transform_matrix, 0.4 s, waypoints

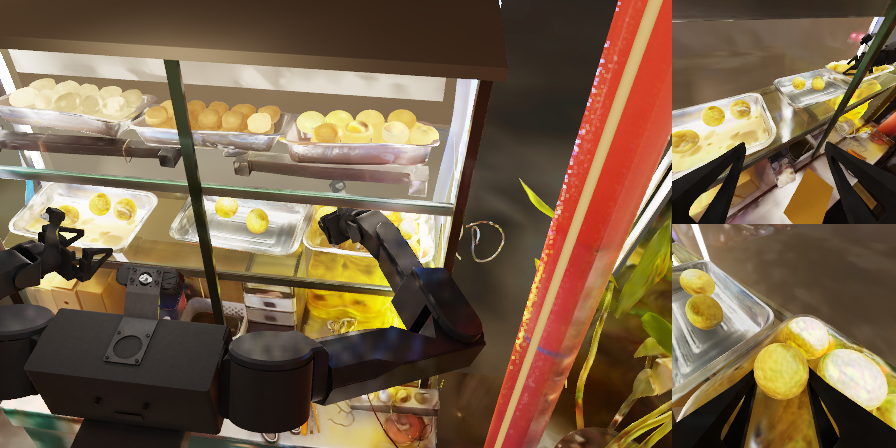R 581 -204 35, 62 57 -54, 67 -74 0, 53. L 355 259 123, 82 -46 -35, -49 -87 0, 89. Camera -482 -360 1036, 72 10 -69, 13 -99 0
right matrix: 0.396 0.674 0.624 0.581 0.364 -0.739 0.567 -0.204 0.843 0.003 -0.538 0.035; gripper: 0.053
left matrix: 0.304 -0.488 0.818 0.355 -0.171 -0.873 -0.457 0.259 0.937 -0.001 -0.349 0.123; gripper: 0.089

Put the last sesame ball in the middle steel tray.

right matrix: 0.253 0.653 0.714 0.564 0.211 -0.757 0.618 -0.199 0.944 -0.006 -0.329 0.078; gripper: 0.052
left matrix: 0.305 -0.487 0.819 0.355 -0.170 -0.874 -0.456 0.260 0.937 0.000 -0.349 0.123; gripper: 0.090
